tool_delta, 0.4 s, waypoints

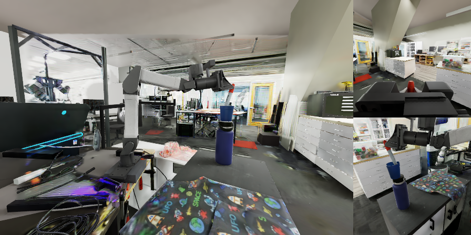R 286 -92 650, 97 -18 18, 18 0 -98, 17. Camera 319, 0 11 99, 100 -1 0

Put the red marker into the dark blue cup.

R451500499500490500493
